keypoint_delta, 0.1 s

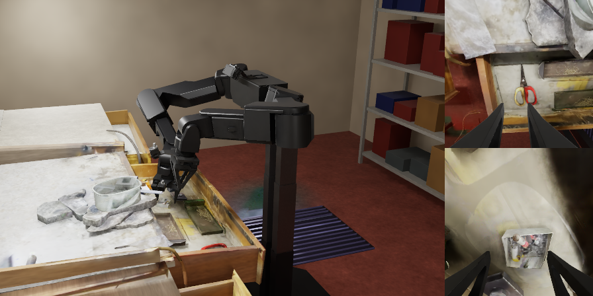R -216 845 1742, -11 99 -2, -98 -10 15, 67. L -125 599 1344, -19 98 -6, -28 0 96, 27. Base. Camera 739, 0 34 94, 100 0 0

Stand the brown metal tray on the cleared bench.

R508471487496498500506501489 L500500500499500504501500496 B500500500
